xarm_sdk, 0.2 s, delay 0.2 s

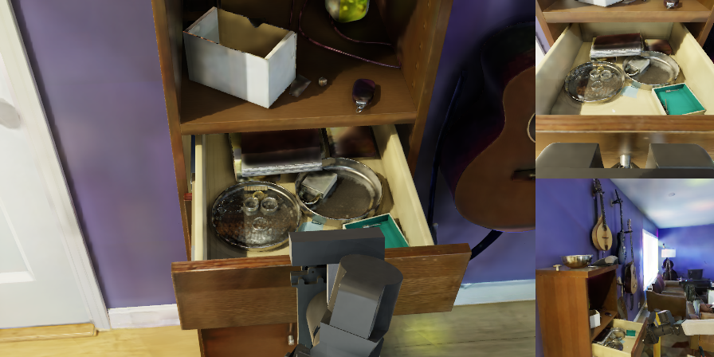R 316 -101 148, 90 -1 -44, 0 -100 0, 9. Camera -122 -2 806, 71 -6 -70, -8 -100 0
arm.set_servo_cartesian([316.3, -101.1, 148.1, 179.7, -63.9, 0.0])
arm.set_gripper_position(105)

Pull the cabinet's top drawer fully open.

arm.set_servo_cartesian([308.3, -98.5, 147.5, 180.2, -63.3, -0.3])
arm.set_gripper_position(563)
